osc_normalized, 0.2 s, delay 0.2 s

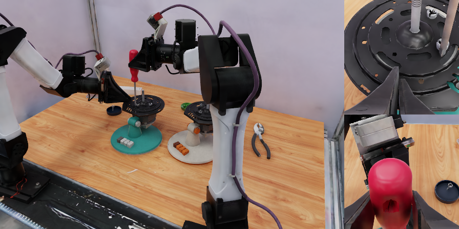R 347 69 294, 4 100 -3, 100 -4 -4, 28. L 360 122 146, 38 -92 -13, -92 -38 -2, 0. Camera -369 -308 585, 81 28 -52, 33 -94 1

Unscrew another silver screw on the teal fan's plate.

[0.003, 0.005, -0.001, -0.031, 0.044, -0.022, 1.00, 0.000, 0.000, 0.000, 0.000, 0.000, 0.000, 1.00]
